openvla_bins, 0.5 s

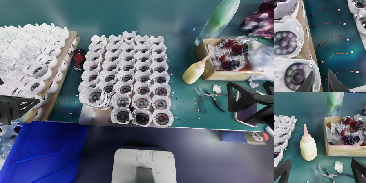R 296 -15 254, 4 -72 69, 100 1 -5, 89. L -388 37 360, 21 -20 96, 96 23 -16, 21. Camera 424, -2 -40 -92

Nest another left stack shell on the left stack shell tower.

128 128 128 128 128 128 252 128 129 123 128 129 128 0
